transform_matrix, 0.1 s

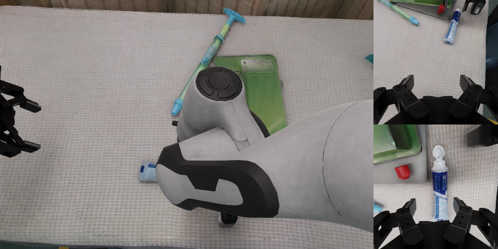R 373 48 101, -1 14 -99, -100 7 2, 66. L 370 362 217, 13 -48 -87, -97 -25 0, 82. Camera 103 26 840, 44 4 -90, 9 -100 0
right matrix: -0.075 -0.997 -0.011 0.373 -0.988 0.072 0.139 0.048 -0.138 0.021 -0.990 0.101; gripper: 0.066
left matrix: 0.220 -0.967 0.127 0.370 -0.840 -0.254 -0.480 0.362 0.496 -0.001 -0.868 0.217; gripper: 0.082

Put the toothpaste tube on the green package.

right matrix: -0.050 -0.999 0.009 0.360 -0.971 0.051 0.232 0.037 -0.232 0.003 -0.973 0.099
